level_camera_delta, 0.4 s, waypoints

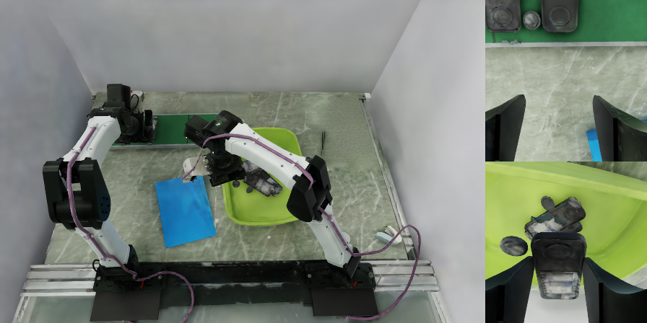R 0 792 464, 3 99 10, -36 -8 93, 46. L -321 819 594, -2 84 54, 100 0 4, 67. Camera 942, 2 85 53, 100 -2 0

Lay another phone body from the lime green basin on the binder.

R404513443492396501483 L501499478501501500501
